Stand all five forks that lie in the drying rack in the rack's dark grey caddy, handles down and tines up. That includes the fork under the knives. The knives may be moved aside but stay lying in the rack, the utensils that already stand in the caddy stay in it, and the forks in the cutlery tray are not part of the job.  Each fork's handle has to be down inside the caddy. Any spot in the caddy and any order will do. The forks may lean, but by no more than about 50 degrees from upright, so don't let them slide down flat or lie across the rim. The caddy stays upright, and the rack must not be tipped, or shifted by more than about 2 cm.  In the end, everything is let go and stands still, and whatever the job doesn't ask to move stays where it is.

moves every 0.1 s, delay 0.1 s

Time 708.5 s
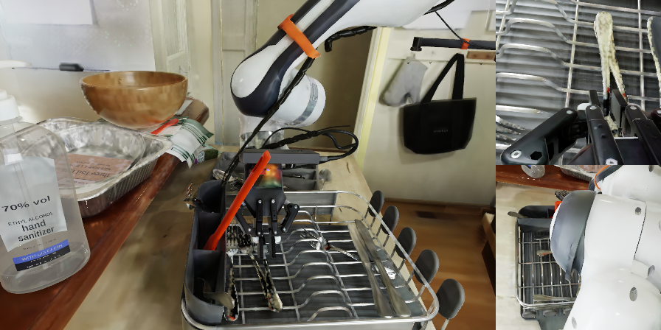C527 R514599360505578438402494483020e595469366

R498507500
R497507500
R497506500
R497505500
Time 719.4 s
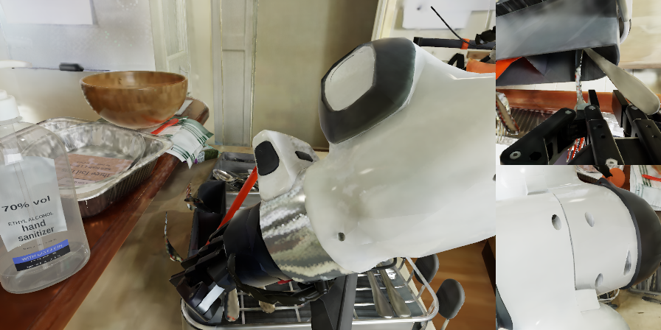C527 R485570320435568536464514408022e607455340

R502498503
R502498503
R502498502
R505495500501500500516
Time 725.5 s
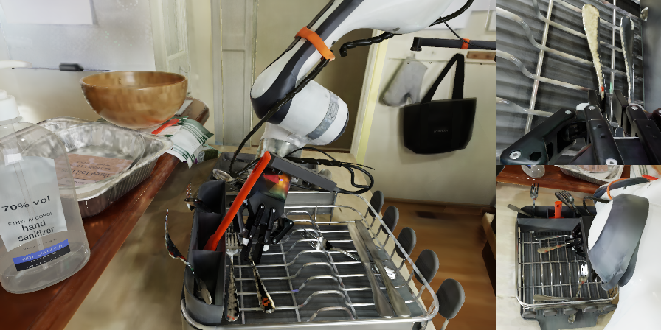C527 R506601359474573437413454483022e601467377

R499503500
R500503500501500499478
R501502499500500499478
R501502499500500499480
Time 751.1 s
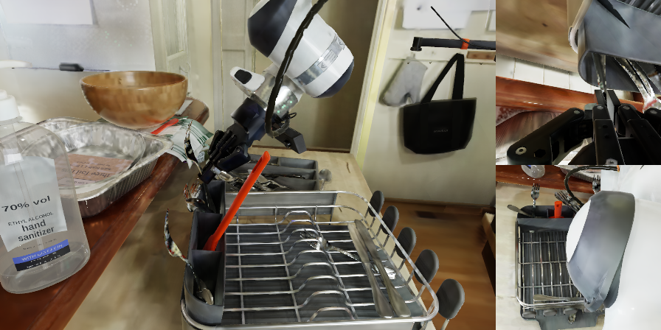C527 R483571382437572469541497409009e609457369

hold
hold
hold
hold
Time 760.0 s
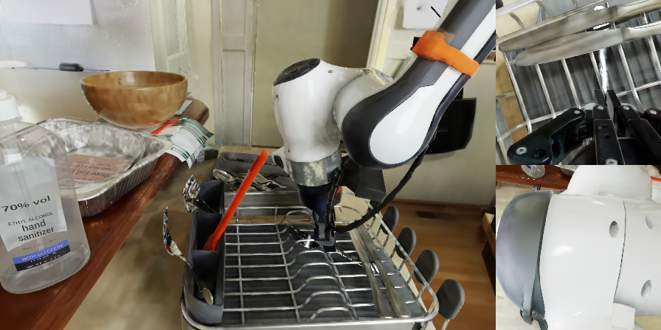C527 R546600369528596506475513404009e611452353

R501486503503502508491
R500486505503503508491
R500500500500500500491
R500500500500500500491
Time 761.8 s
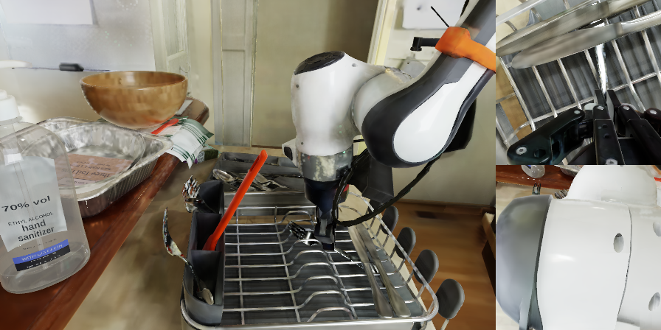C527 R545599368520598507468513406009e614450352

hold
R500500500502497499491
R501499501503493499491
R501499501505491499491
R501499501506490499491
R501499501505492499491
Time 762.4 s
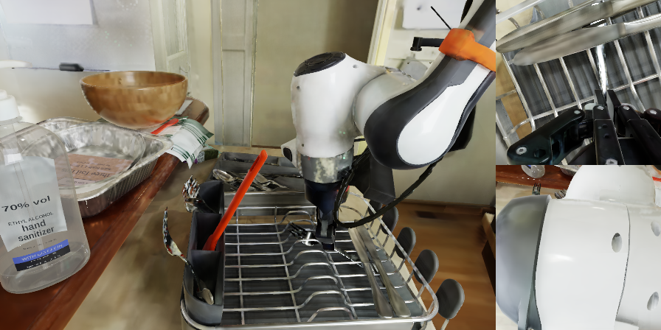C527 R545599369520598509472515405009e614450352

R501499501504495500491
R501498500503497500491
R501498500503497501491
R501497500503497502491
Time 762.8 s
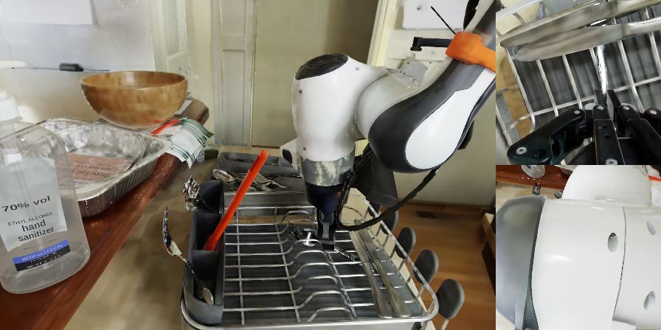C527 R545599369520597512475517405009e614450351

R501496500502497503491
R500495501502498504491
R500494501501498505491
R499492501501499507491
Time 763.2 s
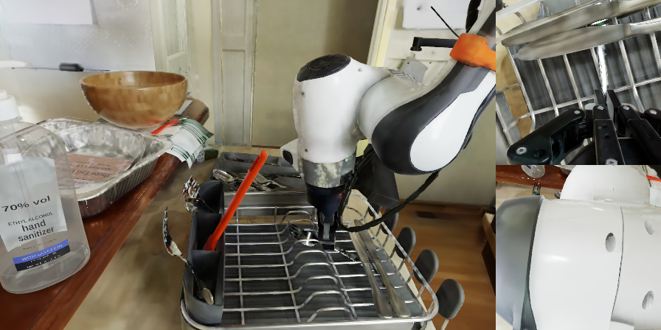C527 R545599369519597514476518405009e614450351

R498490502501500508491
R497488503501501509491
R496487503501502509491
R495485504501504509491
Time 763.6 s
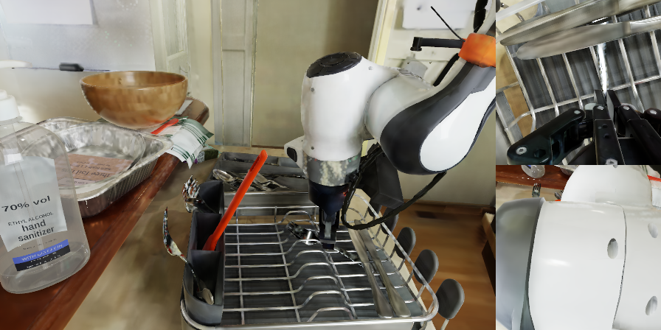C527 R545598369515598514475517405009e616449351

R494485505501505510491
R495485505501504509491
R494485506501503508491
R492485506501503507491
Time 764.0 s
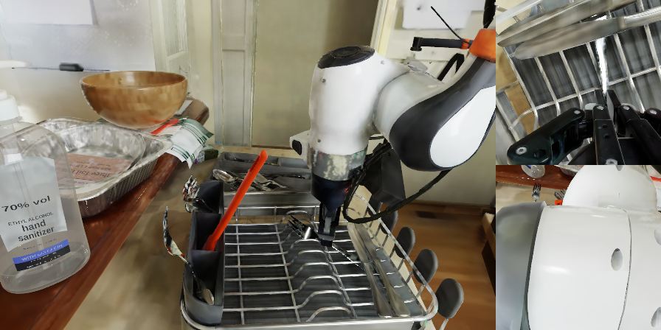C527 R544597369509599513470516406009e619448351

R491485506501502507491
R491486507501502507491
R493488506501502506491
R495489506501502505491
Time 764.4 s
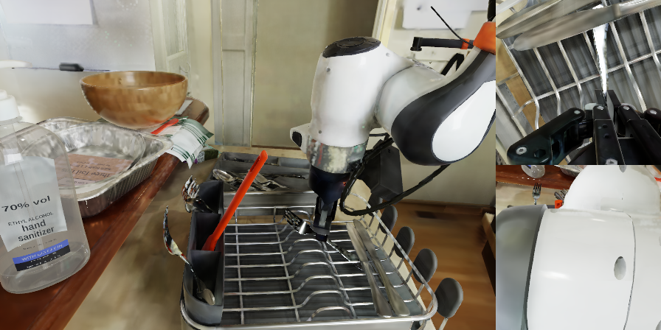C527 R541594369504599513466514407009e620447351

R497489504501501504491
R496488504500501504491
R496488504500501504491
R496488504500501504491
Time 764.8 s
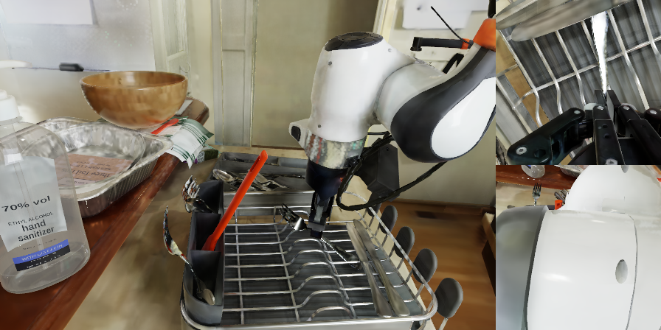C527 R538593370501599513465513407009e621446351

R497489504500501503491
R497488503
R497488503500501502491
R496487503
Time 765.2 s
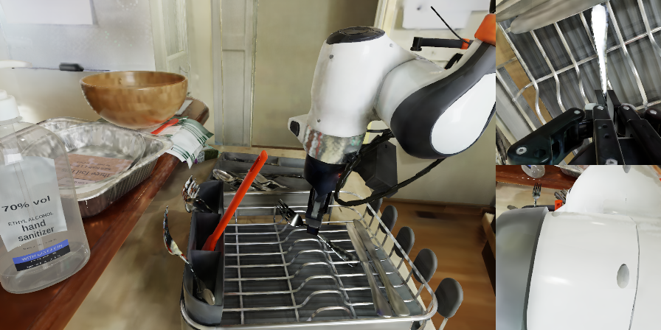C527 R536591370499599513464512407009e622446351

R496486503500501502491
R497486503499501502491
R497486502
R500489502
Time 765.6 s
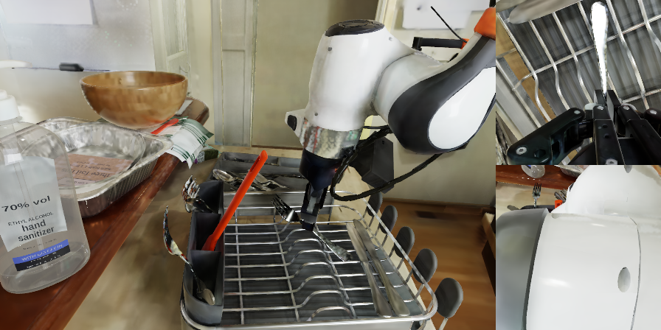C527 R534589370497599513464511407009e622446351

R500488502499501501491
R500488502
R500487502
R499486501500500501491
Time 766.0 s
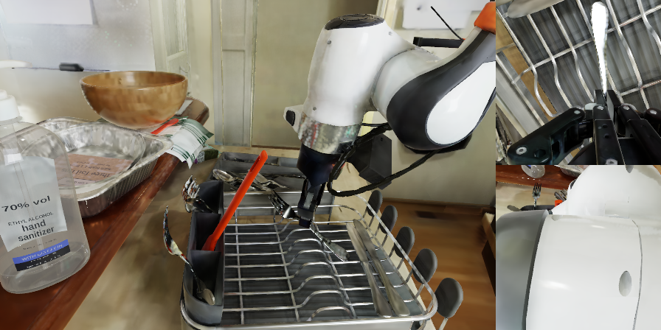C527 R532587370495599513463510408009e623446351

R500485501
R500485501
R501486501
R503489500
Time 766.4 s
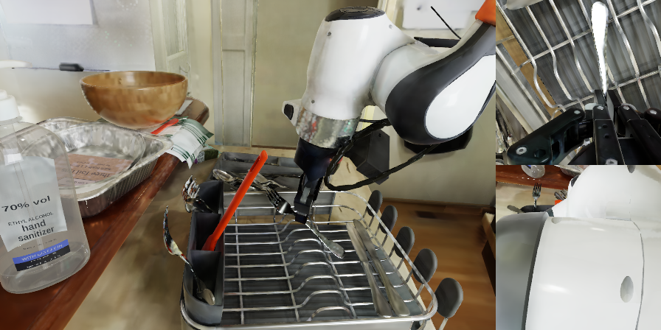C527 R530585371493599513463510408009e624445351

R505492500
R506493500
R507494500
R507494500
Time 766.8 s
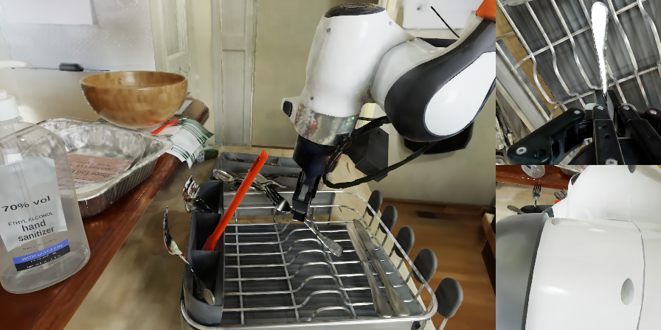C527 R530584371493599513463510408009e624445351

R506494500
R504495500
R503497500
R502499499
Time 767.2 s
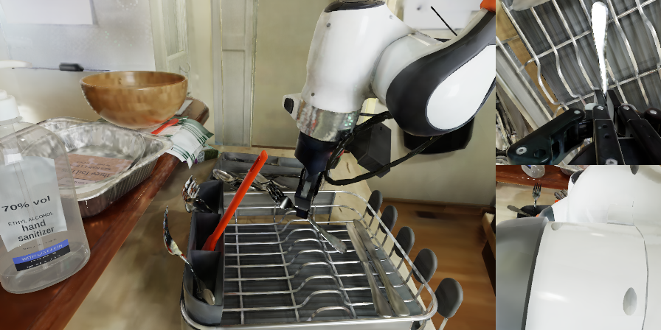C527 R531582371494599513462510408009e625444351

R502501499
R501502500
R501502500
R501502500
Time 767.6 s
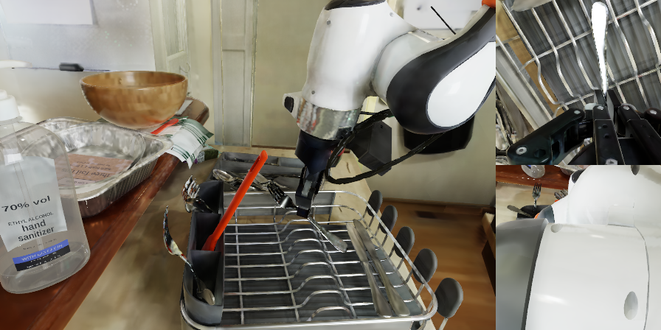C527 R531582371494599513463510408009e626444351

hold
hold
hold
hold
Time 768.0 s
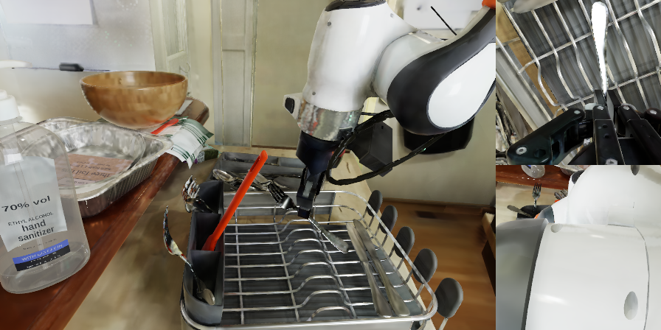C527 R532582370495599513463510408009e626444351

hold
R493493504496496503491
R488485507493492504491
R476470514488485509491
R467458520485481512491
R470464518488484511491
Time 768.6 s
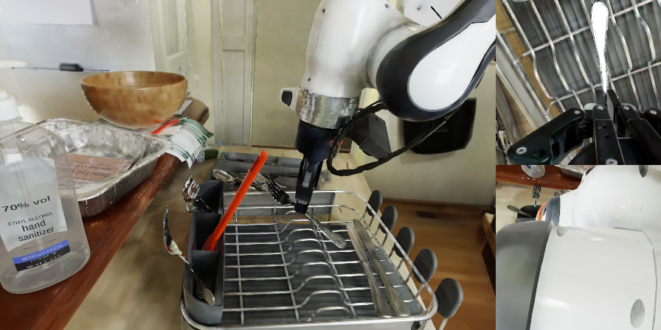C527 R529578371490600503471500404009e627444352

R465458519491481515491
R461455517492478519491
R454449516494474526491
R449445518497474531491
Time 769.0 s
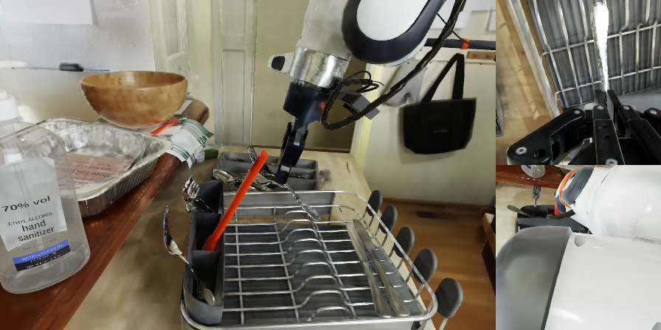C527 R518566377474596488492485401009e630443354

R448448518502475533491
R460463514504482525491
R457465514506482526491
R453469510508483526491
